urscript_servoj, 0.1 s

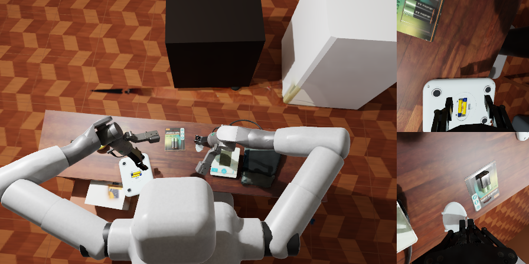R joints 95 38 -126 -111 -11 5 28, 365 -26 95, 20 44 -88, 23 85 48, 4. L joints -100 63 126 -112 -63 51 -38, 279 204 98, -20 -30 -93, -87 -38 31, 51. Camera 48 -38 1214, 31 1 -95, -1 -100 -1
servoj([1.6570, 0.6566, -2.2025, -1.9310, -0.2005, 0.0807, 0.4884]) # right
rq_move(239) # right
servoj([-1.7479, 1.0912, 2.1968, -1.9532, -1.1001, 0.8892, -0.6616]) # left
rq_move(75) # left

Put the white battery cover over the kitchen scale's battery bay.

servoj([1.6434, 0.7185, -2.2162, -1.9603, -0.2575, 0.0710, 0.3958]) # right
rq_move(255) # right
servoj([-1.7412, 1.0640, 2.1834, -1.8953, -1.1424, 0.8662, -0.7054]) # left
rq_move(73) # left
